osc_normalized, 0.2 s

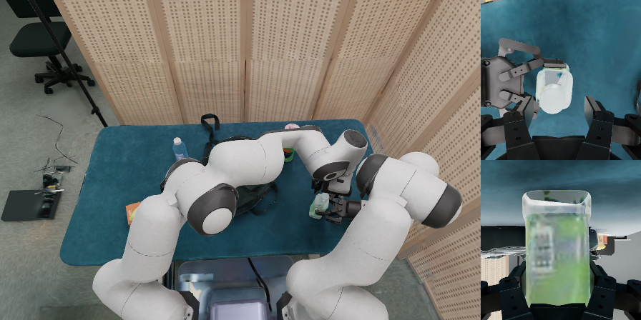R 385 -338 73, 27 93 -25, -96 27 0, 53. L 384 -331 189, -1 1 -100, 20 98 1, 52. Camera -106 -11 1138, 56 0 -83, 0 -100 0

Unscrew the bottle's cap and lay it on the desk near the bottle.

[0.000, 0.000, 0.000, 0.000, 0.000, 0.000, 0.68, -0.003, 0.000, -0.060, 0.000, 0.000, 0.000, -0.22]
